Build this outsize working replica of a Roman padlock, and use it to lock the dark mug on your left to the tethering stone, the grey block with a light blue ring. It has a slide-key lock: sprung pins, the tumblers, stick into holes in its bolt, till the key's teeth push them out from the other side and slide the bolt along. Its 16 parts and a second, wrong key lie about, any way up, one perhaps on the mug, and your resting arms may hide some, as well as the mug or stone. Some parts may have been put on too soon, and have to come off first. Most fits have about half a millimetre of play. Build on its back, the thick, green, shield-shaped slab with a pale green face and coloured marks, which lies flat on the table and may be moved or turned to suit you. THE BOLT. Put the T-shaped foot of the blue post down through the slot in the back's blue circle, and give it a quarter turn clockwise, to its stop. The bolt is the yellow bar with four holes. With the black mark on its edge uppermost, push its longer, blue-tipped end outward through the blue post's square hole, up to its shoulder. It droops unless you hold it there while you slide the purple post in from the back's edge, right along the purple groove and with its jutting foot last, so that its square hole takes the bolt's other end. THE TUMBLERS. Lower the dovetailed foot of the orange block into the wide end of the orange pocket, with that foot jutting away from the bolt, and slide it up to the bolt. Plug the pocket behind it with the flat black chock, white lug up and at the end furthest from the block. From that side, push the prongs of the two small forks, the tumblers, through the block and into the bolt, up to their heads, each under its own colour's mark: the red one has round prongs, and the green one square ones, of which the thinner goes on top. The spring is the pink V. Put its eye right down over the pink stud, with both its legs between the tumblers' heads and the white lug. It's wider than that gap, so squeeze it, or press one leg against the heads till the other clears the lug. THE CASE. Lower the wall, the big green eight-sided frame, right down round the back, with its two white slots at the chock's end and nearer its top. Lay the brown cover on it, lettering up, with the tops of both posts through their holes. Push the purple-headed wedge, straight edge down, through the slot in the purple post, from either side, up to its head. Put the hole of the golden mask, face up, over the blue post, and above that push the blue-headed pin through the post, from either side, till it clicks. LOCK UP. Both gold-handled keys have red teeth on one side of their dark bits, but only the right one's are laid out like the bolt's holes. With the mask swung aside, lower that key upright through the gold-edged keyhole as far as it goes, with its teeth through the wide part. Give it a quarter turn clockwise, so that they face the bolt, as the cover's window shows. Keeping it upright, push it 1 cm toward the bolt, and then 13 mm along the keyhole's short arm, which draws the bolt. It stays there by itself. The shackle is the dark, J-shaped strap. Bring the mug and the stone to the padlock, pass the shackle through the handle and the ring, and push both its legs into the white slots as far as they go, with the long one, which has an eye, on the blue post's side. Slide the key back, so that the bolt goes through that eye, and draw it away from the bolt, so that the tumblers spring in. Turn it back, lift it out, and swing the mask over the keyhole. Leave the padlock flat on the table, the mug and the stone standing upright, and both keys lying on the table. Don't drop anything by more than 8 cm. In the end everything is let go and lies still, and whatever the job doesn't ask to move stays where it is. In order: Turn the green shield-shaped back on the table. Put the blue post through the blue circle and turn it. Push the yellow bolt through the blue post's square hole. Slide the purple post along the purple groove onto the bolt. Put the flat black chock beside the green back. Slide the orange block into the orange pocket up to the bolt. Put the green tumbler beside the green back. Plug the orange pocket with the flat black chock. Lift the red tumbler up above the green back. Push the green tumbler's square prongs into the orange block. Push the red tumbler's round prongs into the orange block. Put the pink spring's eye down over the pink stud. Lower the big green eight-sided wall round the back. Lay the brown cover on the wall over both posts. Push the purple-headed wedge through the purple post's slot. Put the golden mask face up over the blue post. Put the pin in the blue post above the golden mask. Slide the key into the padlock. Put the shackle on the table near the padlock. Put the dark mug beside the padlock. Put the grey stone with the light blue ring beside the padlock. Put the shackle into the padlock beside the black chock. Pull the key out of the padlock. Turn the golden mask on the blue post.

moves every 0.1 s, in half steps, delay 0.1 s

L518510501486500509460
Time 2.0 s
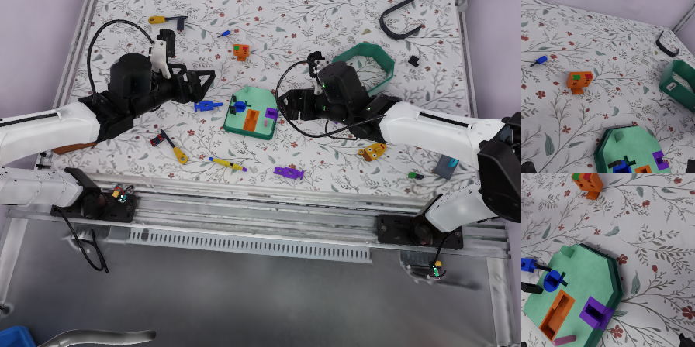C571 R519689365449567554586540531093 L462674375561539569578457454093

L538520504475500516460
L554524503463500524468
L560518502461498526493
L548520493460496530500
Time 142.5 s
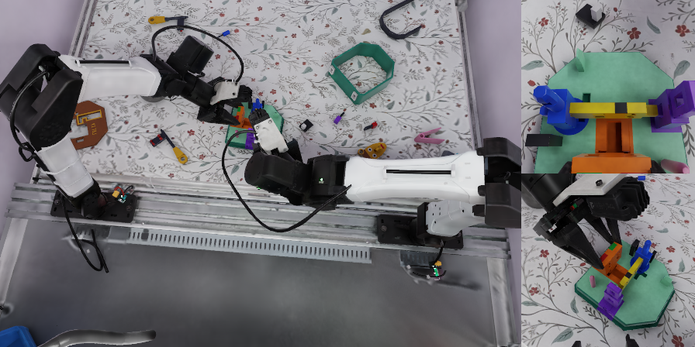C571 R497677331463559572588498547027 L484700359572569489483502401044

L489502489
L491502483
L489502485
L489502489496498506490
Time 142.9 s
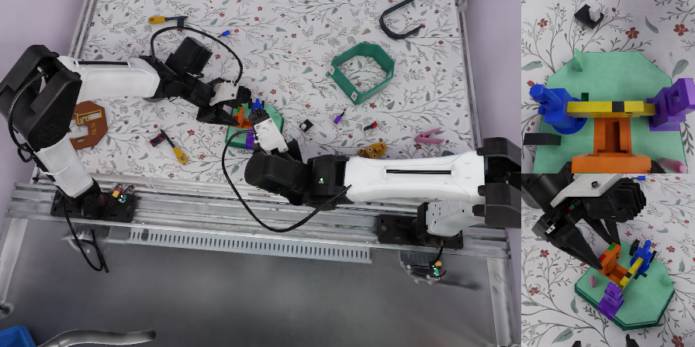C571 R497677331463559572588498547027 L483701358572569489483502402044

L494496498
L500492504
L502490502
L504490500
L504490500
L504490500
L504490502
L504490500
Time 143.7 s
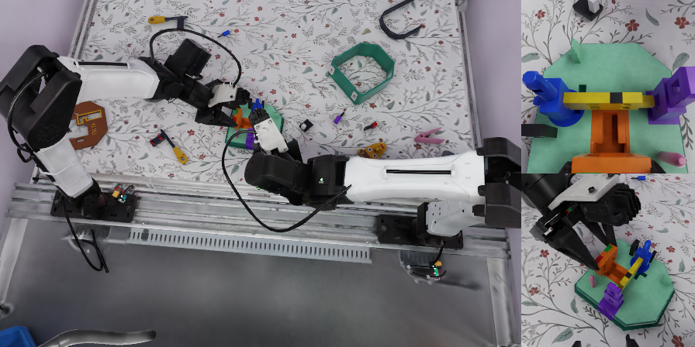C571 R497677331463559572588498547027 L483701358571570489483502401044

L502490502
L502492502
L502494502
L502496502
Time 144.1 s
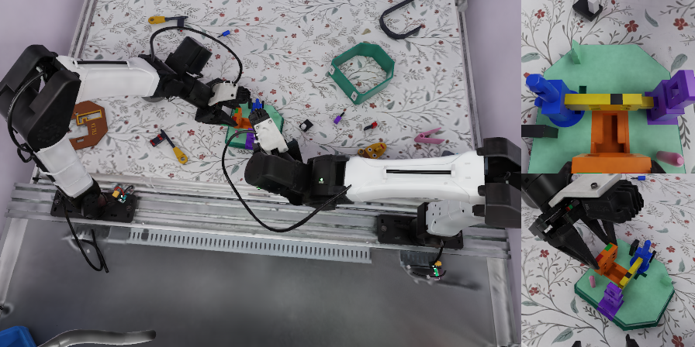C571 R497677331463559572588498547027 L483701358570570488483500401044

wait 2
L504504500
L504510498498500500490
L506510498
L506512498
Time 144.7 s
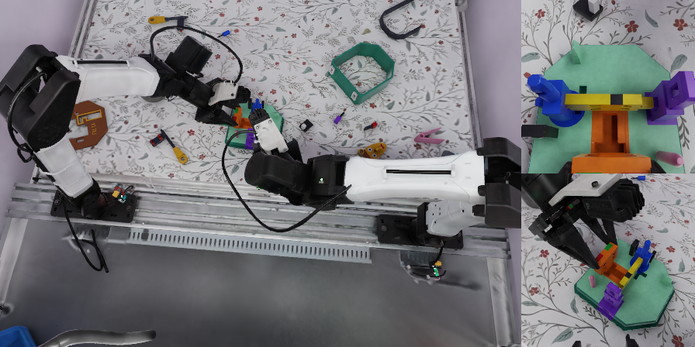C571 R497677331463559572588498547027 L483701358570570488484500401044

L506514498
L506512500
L508512502502500498490
L508510502
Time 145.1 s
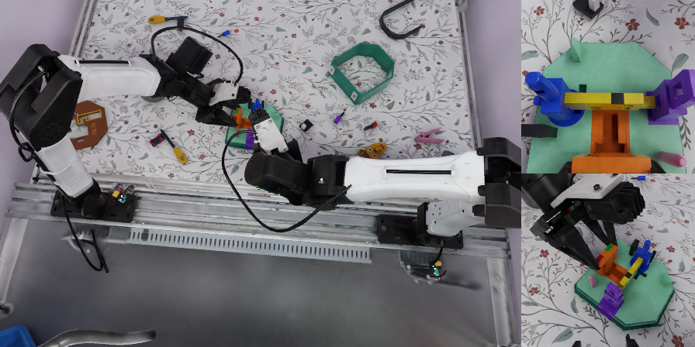C571 R497677331463559572588498547027 L483702358570571488484499401044

L508508502
L508506500
L508506500
L508504500
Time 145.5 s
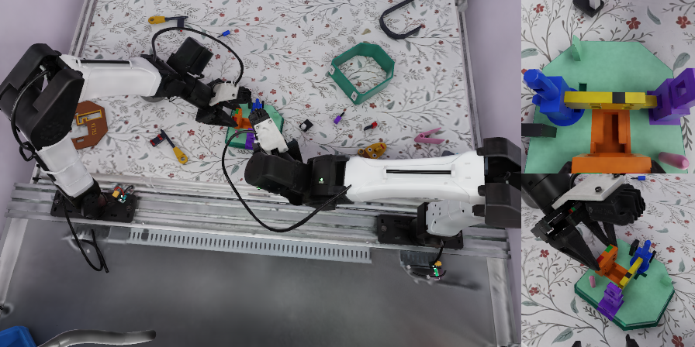C571 R497677331463559572588498547027 L483702359569571488485498401044

L506502500
hold
hold
hold
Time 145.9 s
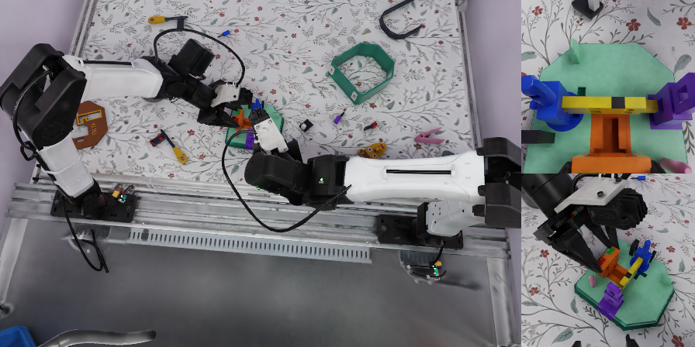C571 R497677331463559572588498547027 L484703358570570488484500401044

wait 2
L502498500
L504498500
L506498500
L508498498
L512498499
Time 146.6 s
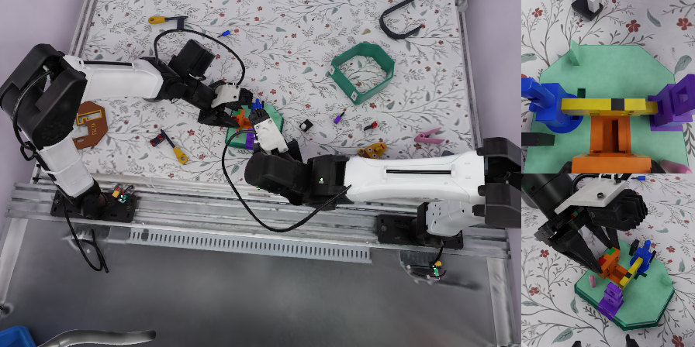C571 R497677331463559572588498547027 L484702358570570489484500401044

L514500499
L516500499
L520500499
L522498499
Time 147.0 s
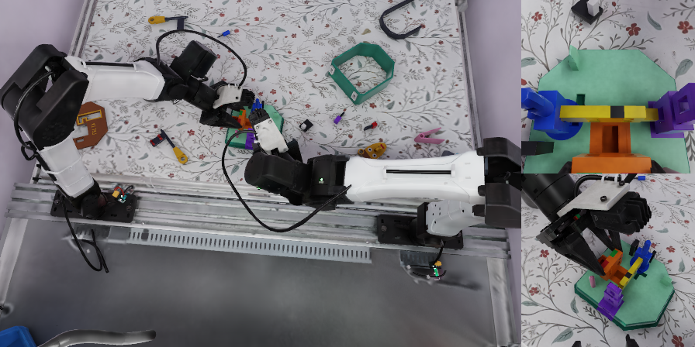C571 R497677331463559572588498547027 L486703358571570489484501401044

L522498497
L524498497
L524498497
L526498496
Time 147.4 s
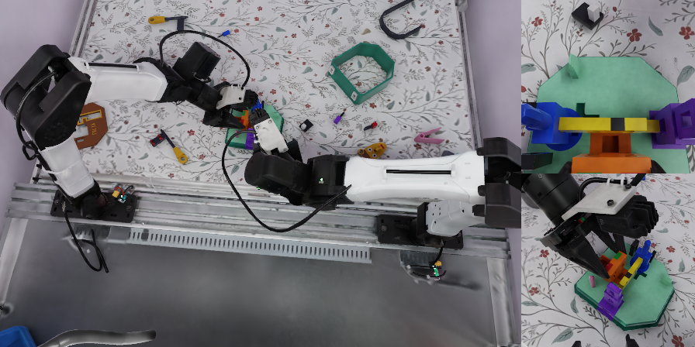C571 R497677331463559572588498547027 L488703357571570490484501401044

L524498497
L520498499
L514498499
L510500499
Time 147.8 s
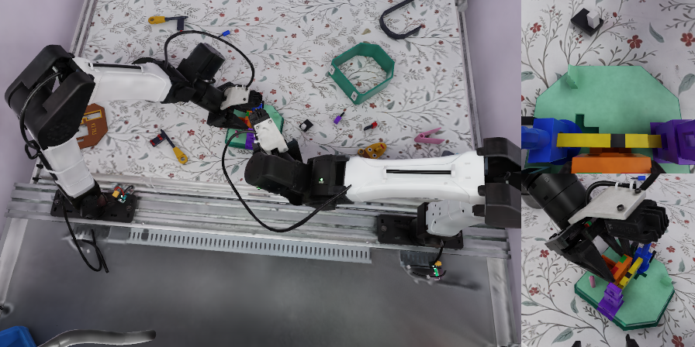C571 R497677331463559572588498547027 L490703357571570489484501401044

L508500500
L508498500
L508498500
L506500500
hold
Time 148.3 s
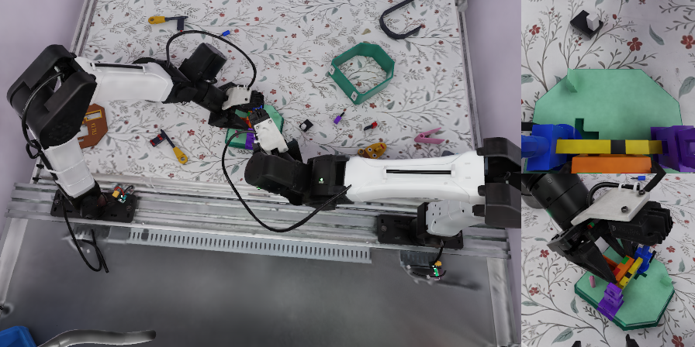C571 R497677331463559572588498547027 L491703357571570489484500401044

hold
hold
hold
hold
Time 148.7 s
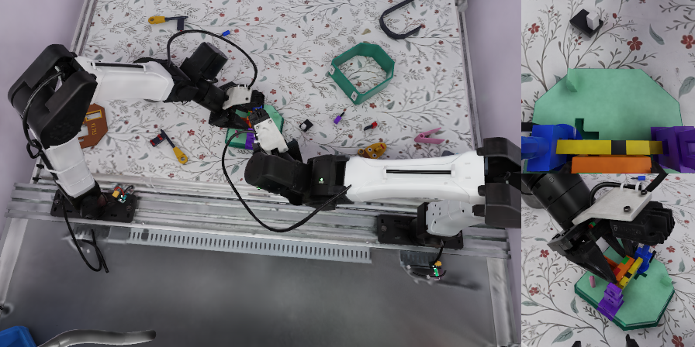C571 R497677331463559572588498547027 L491703357570570489484500401044

L500500502
L498500504
L498500504500500498514
L498500504
L498500504
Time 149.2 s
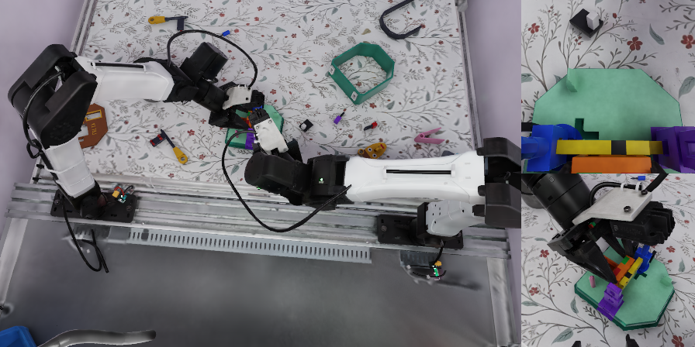C571 R497677331463559572588498547027 L491703357570570489484500401055

L496496502500500498492
L496496502500500498491
L496496502500500498493
L496496502
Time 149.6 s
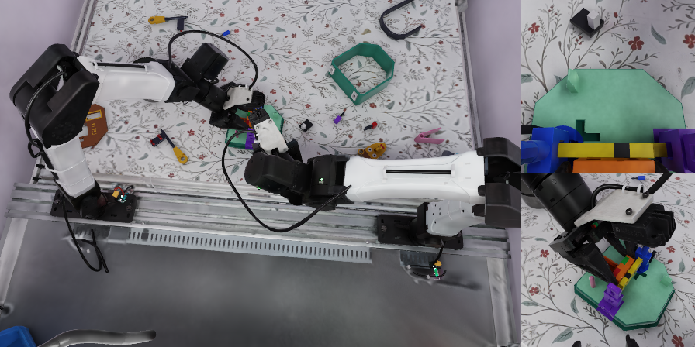C571 R497677331463559572588498547027 L491703357570570489484500401048

L496496502
L496496502
L496496500
L498496498
L498496498
L498496498
hold
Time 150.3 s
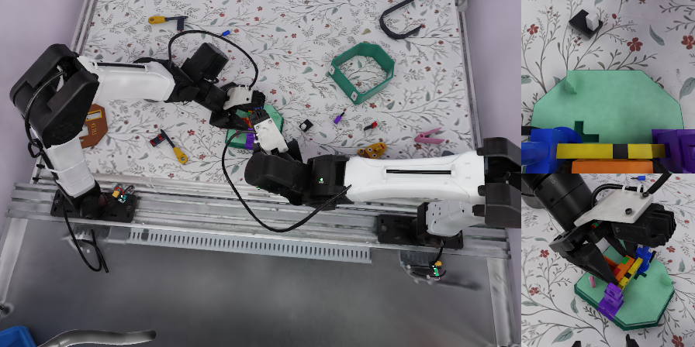C571 R497677331463559572588498547027 L491703357570570488484500401048

hold
hold
L498496502
L500496502
L500494502
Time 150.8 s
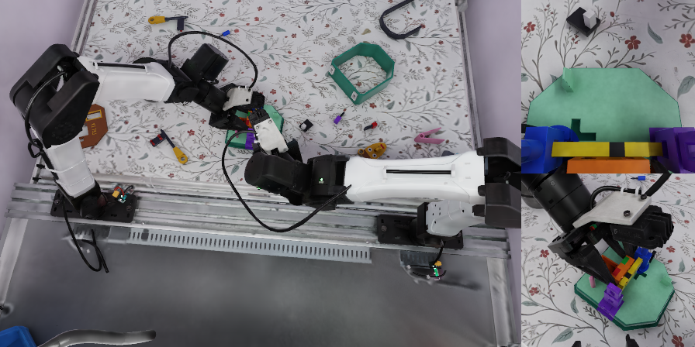C571 R497677331463559572588498547027 L491703357570570488484499401048

L500494502
L500494502
L500496502
hold
hold
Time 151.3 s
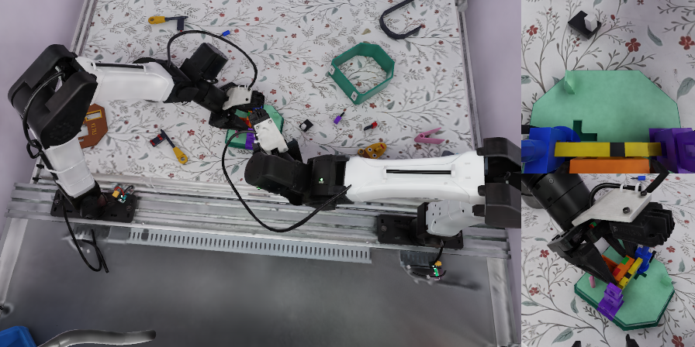C571 R497677331463559572588498547027 L491703357571570488484500401048

hold
hold
R517504519496508500512 L492490502
R534506536492516502512 L486478503
R557510553488524503508 L478462503500500502480
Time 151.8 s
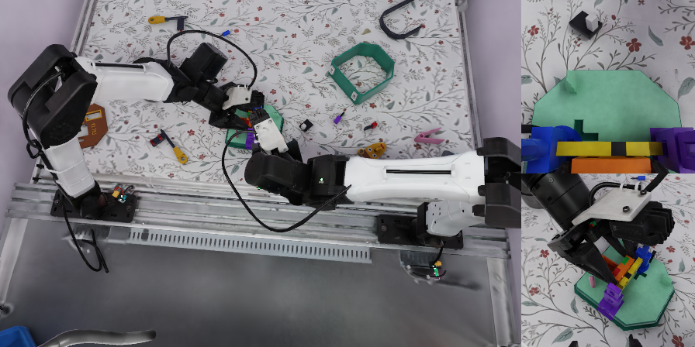C571 R498677332464559573589499545038 L491702358571570489484501401048

R576514562482528501500 L472452500498500502480
R579516553480526501500 L472450502498500502485
R587518545478526501500 L482422501500498500485
R592524539478528499500 L496394500500498498485
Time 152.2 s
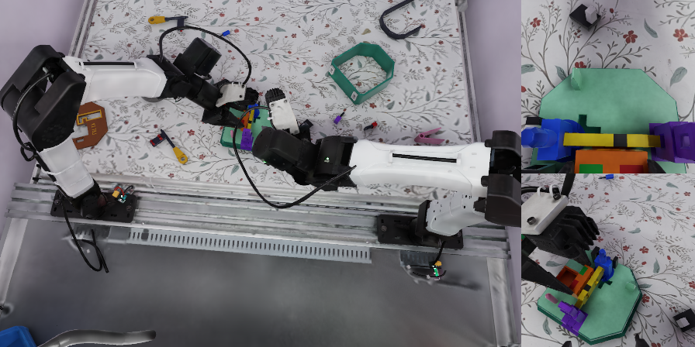C571 R506677343473562574595504531039 L485700357568572488484498401044

R592530533478528499500 L510376501504498496490
R596530530476530499500 L536380506506490496490
R600532526474530502500 L559390513512482495490
R593528521476528501500 L569402516514476495490
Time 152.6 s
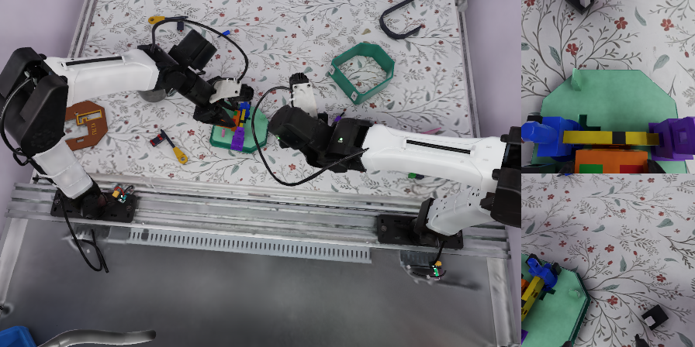C571 R518679350483567572598508516039 L482695356561579488490492401044

R597528514476530501500 L581416509514472493490
R599530510474530504500 L585424511514466493490
R590530505476528503500 L579428519514466491490
R596530500474530504500 L586432525517460487490
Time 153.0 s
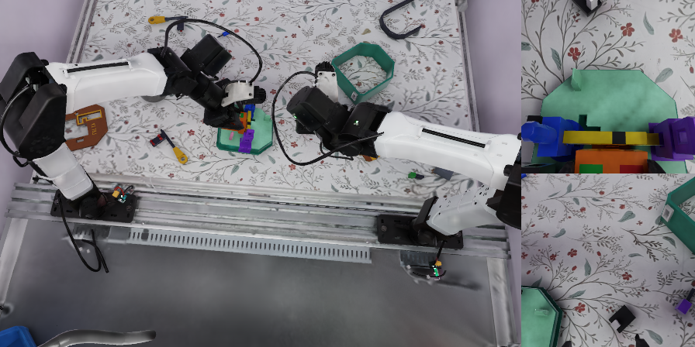C571 R531680355492573568599512499039 L487694352554584495502493400044

R598530496474532504500 L592436529517456485490
R586530491476528503500 L588442533519460483490
R593530488476532503500 L598446530521456479490
R595532482474534506500 L606446532523452477490
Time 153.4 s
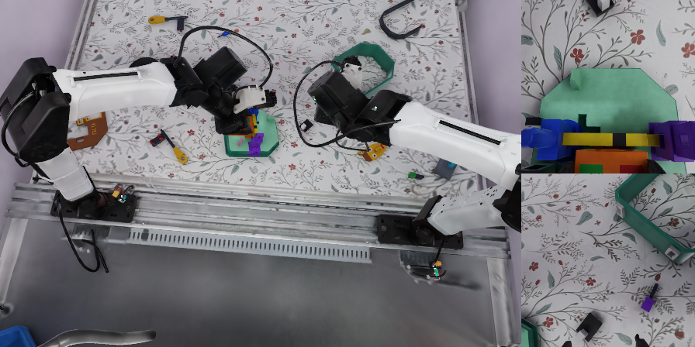C571 R542682358499577563597515482039 L492695350549587504517495402044

R581528481476528505500 L596448534523456477490
R589528477476532505500 L600454528522452473490
R590530471474534508500 L598462524524448471490
R574530470476526505500 L586460527522454471490
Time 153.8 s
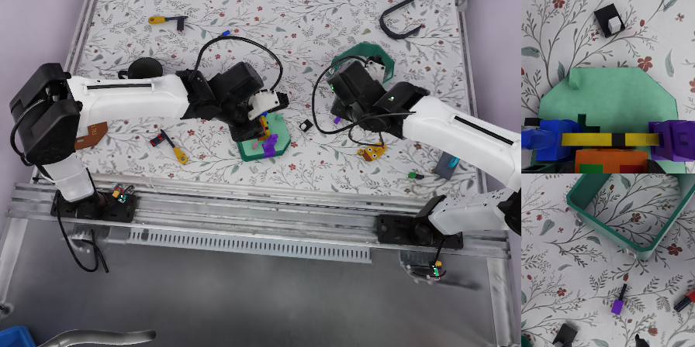C571 R553683359506582557592518466039 L499696349548586517533500406044

R580530465474532508500 L589466519522452469490
R580530459474534508500 L589470515520448465490
R593532452473542510500 L591476511522444463490
R601532446471546512500 L591480507522444461490
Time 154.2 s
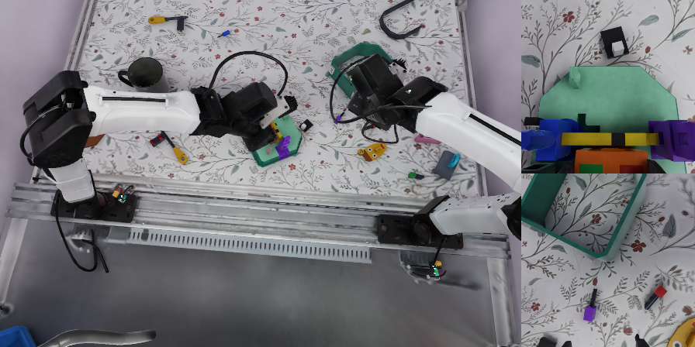C571 R564685358511586550584519449039 L506698346548583529550502413044

R595532440471546514500 L587490521520454465490
R588532435471546516500 L590498537518462465490
R580534429469546516500 L583492545516474467490
R500500500500500500500 L500500500500500500490
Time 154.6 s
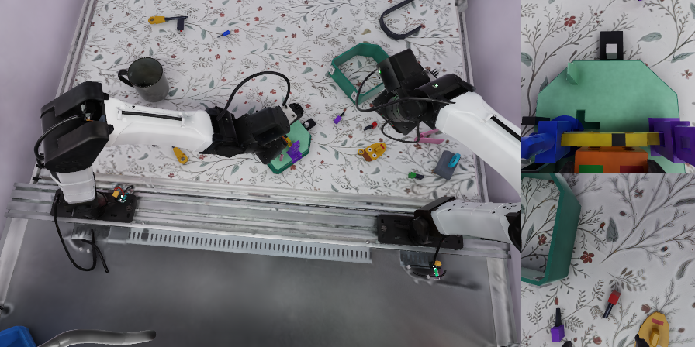C571 R578686353515590540567520429039 L509700343547580537560502420044

R500500500500500500500 L500500500500500500490
R488500505502492498500 L494498498
R506500502 L496496498
R510500499 L496496498
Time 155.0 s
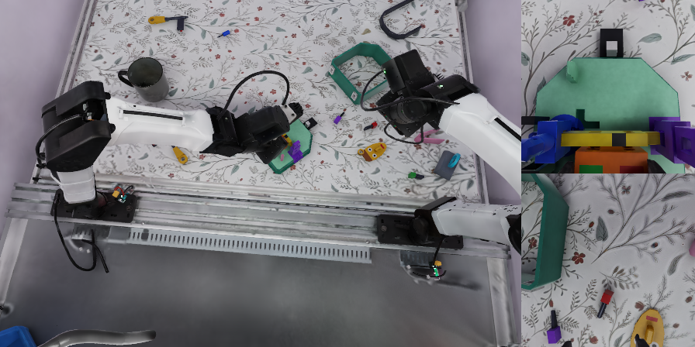C571 R577686353514590540567521429039 L510701344548580537560501420044

R506500500 L496496498
R506500500 L496496498
R525504486494512502500 L496488498
R543508475490522505500 L496480498
R558512459485534509500 L496472500
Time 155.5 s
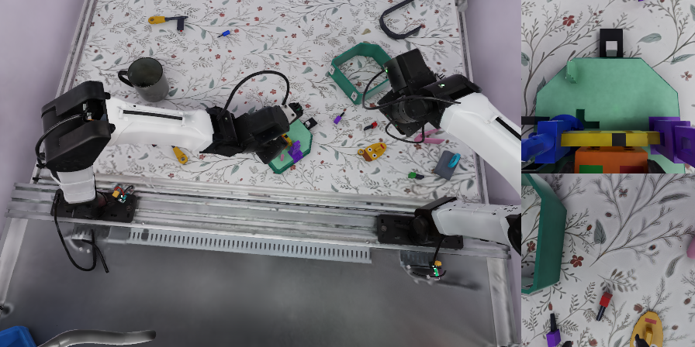C571 R580686354516591539564521426039 L510701344548580537560501420044

R561516442481540513500 L496462500
R558520428477542517500 L492456502
R553528419473544520500 L490448505504504502490
R547532411471544520500 L485444511504508500490
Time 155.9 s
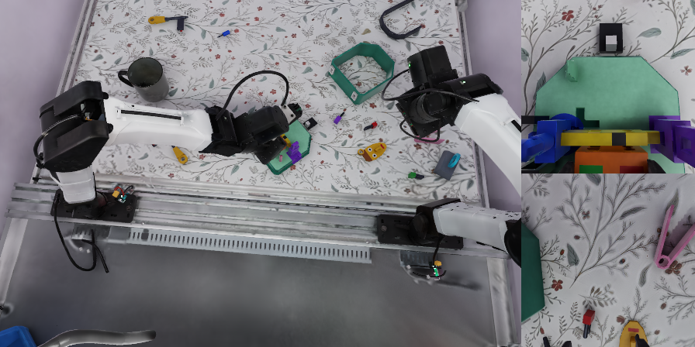C571 R590686350518593533546522414039 L508700343546582535559501419044

R539534408469544520500 L479442519506514498490
R532532406471544522500 L472442528508518494490
R528530406471546522500 L468444534509522489490
R522530405471546524500 L468446538511524487490
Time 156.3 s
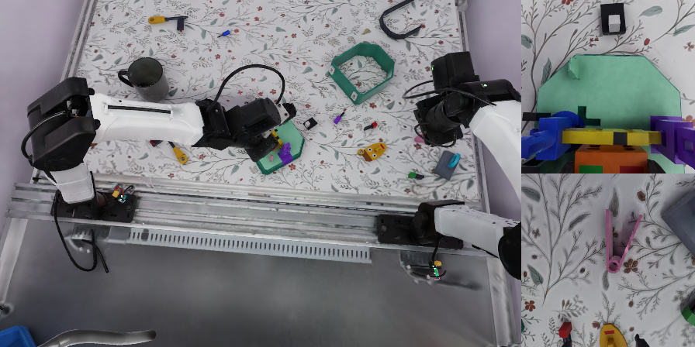C571 R597687342516596522524518405039 L501699343545585528552500414044

R516528405471546524500 L470446542511526485490
R508530405471546524500 L475448544513530485490
R504530404471546524500 L477448545513530483490
R497530408473544524500 L479450545515530483490
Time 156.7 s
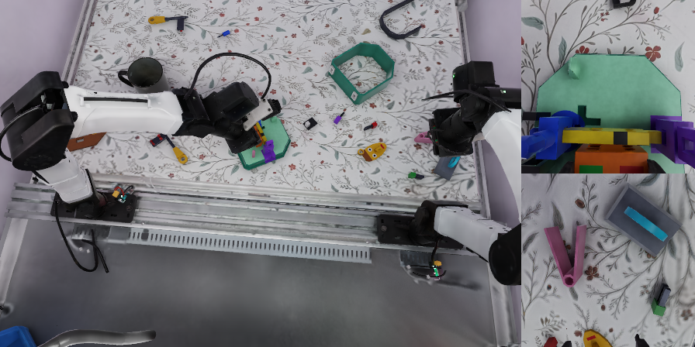C571 R602689333511599513501513401039 L492699346548586519540498408044

R495530412475542524500 L483452545515530483490
R488544427477532521500 L489456543515528483490
R484554439479522517500 L496458538515524483490
R481552451483514515500 L506458530515518483490
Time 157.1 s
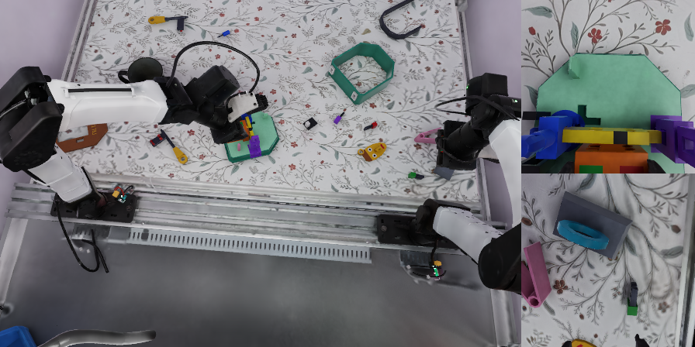C571 R603693325506600505483506402039 L486699350550585513528498404044

R484536467489508511500 L512462525513514483490
R487522479492506508500 L514466525513512483490
R487514483494504506500 L517472523511508483490
R487514481492504506500 L519474523511504485490
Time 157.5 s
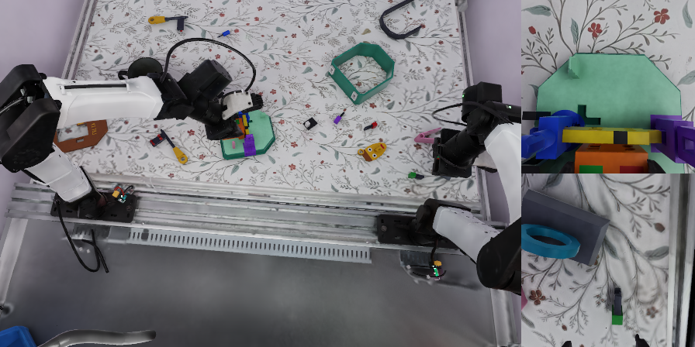C571 R603696324504600503481504402039 L484700351552585510522499402044

R487514479492504506500 L521478521511502485490
R487514477490504509500 L521480521509500487490
R489512479492502506500 L521484521509500487490
R491508485494502504500 L523486521509498487490
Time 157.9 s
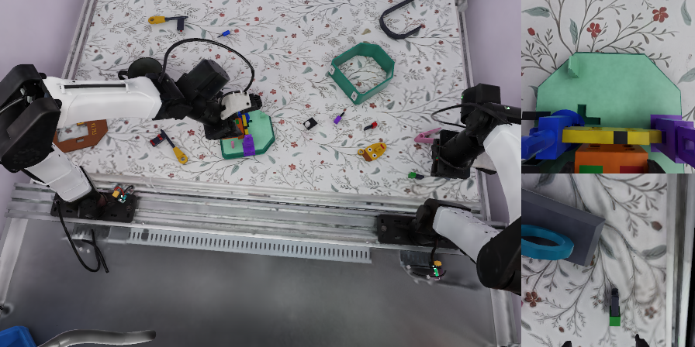C571 R602697322503600502480502402039 L484700351553584510520499402044

R495504488 L523488519509500487490
R497500490 L525492517509500487490
R498500494 L525492517507500490490
R500500494 L525494517507500490490
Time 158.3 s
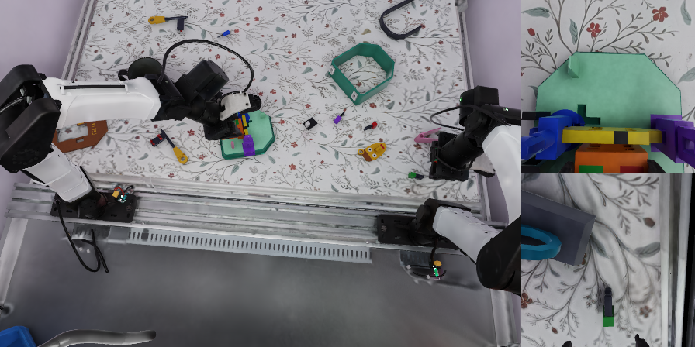C571 R601698321502600500479501402039 L483700351554583511520500402044

L525496517507500490490
L525496517507500490490
L525496517507500490490
L527496518507500490490
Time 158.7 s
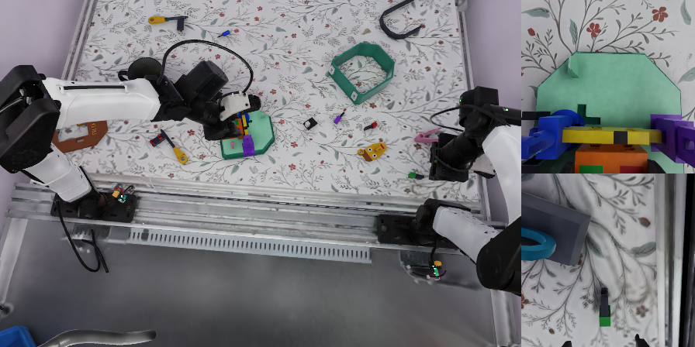C571 R601698321502600500479500402039 L483701351554583511520500402044

L527496518507500490490
L527496518507498490490
L527496518507498490490
L527496518507498490490
L527496518505500490490
L527494518505498490490
R496498500501500512505 L523494515506500492490
R494496498502500526505 L519494513506500492490
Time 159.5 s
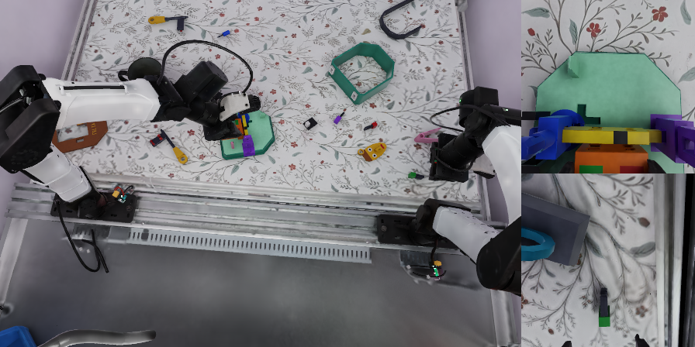C571 R601698321501600500479500402040 L483701351554583511520500402044

R492496500504500532500 L515494511504500492490
R488494503506496534500 L510494507504500492490
R482496507508492530500 L506494506502502492490
R483498511508492528500 L502494504502502492490
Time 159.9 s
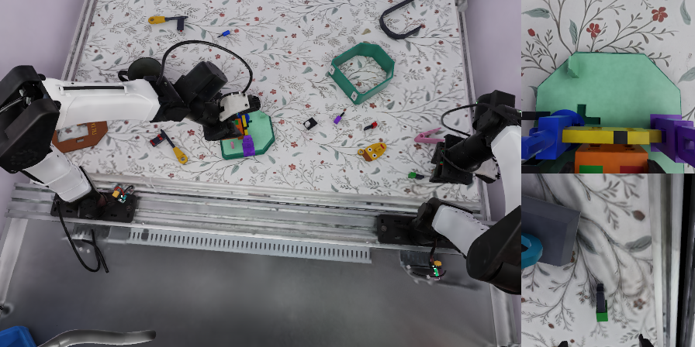C571 R601698320488599502475498403043 L483701351555583511520500402044

R483510513507492524500 L498494502
R483520515507494522500 L496494500500502496490
R483534515507494516500 L500492500
R485540519509494510500 L504494502
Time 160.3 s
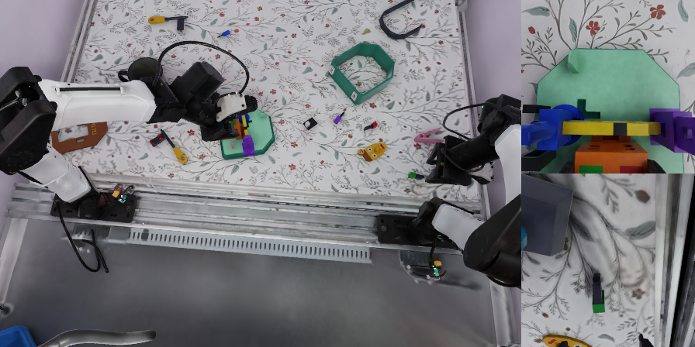C571 R598701320477597502477496403043 L482701351556582511519500402044

R491532521510496503500 L506494502
R495528522510496501500 L508494500
R495524522510498501500 L510494499
R495520520508498502500 L510494499
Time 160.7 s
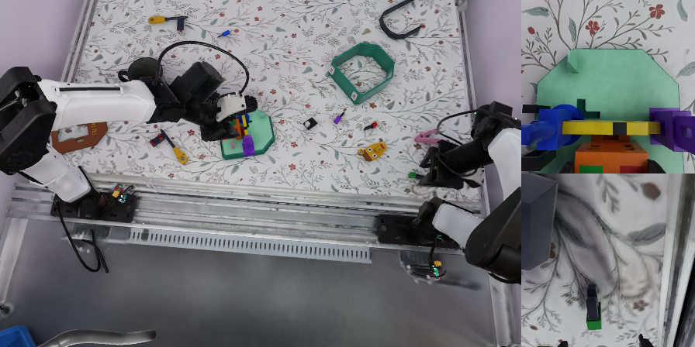C571 R597705320476597503478498403043 L482701351556582511519500402044

R495518518506498502500 L512494499
R495516518 L514494499
R495516516 L514494499
R495518514 L514494501
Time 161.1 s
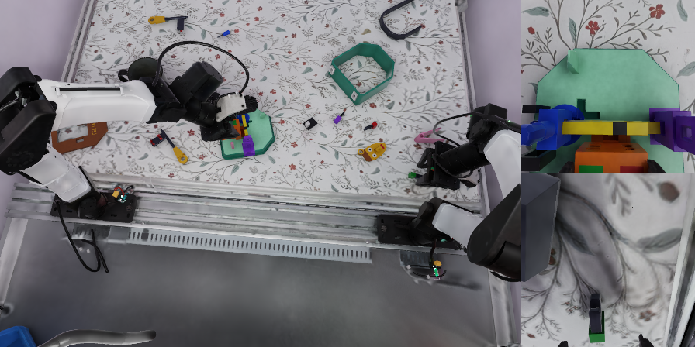C571 R596707320476597504479498402043 L482701351556582511519500402044

R493518514 L514494503
R495518512 L514494503
R495512514 L514494503
R497508514 L514494503
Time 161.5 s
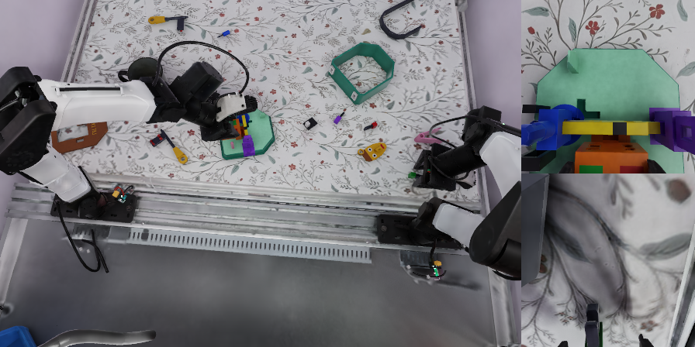C571 R596710320476597504479498402043 L482701351556582511519500402044

R499504514 L514494503
R497502512 L514494503
R497502510 L514494505
R497502510 L514494503
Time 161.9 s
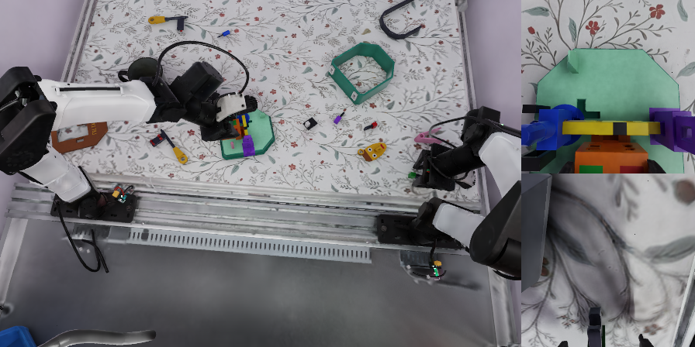C571 R596710321476597504479499402043 L482701351556582511519500402044

R499502510 L512494503
R498500508 L510494503
R500500504 L508494502
L506494502
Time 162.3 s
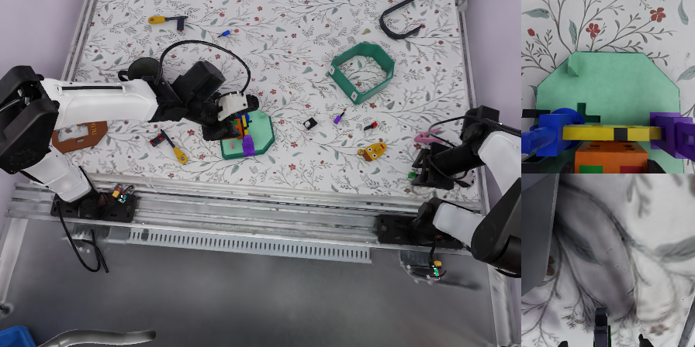C571 R595710322475597505479500402043 L483701351556582510519499402044

L506494502
L504494502
L504494502
L504494502
L504494502
L504494502
L504494502
L504494502
L504494502
L504494502
L504494502
L504494502
L504494502
L504494502
R500500500500500500460 L504494502
R500500500500500500460 L502496504
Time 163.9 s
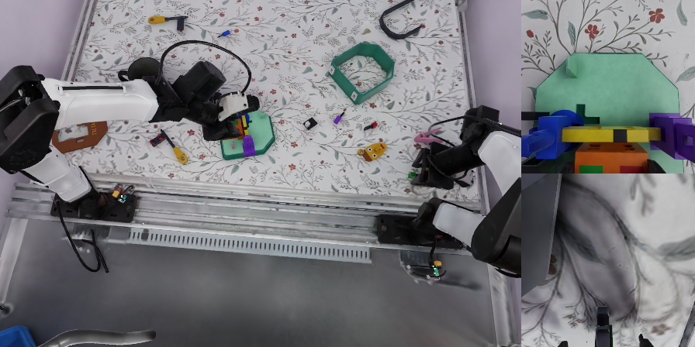C571 R595710322475597505479500402029 L483701351556582510519499402044

R500500500500500500471 L502496504
R500500500500500500490 L502496504
R500500500500500500490 L502496504
R500498500500500500490 L502496504
L502496504
L502496504
L502496504
L502496504
L502498504
hold
L502500504
L504502502
L504502502
L504502504
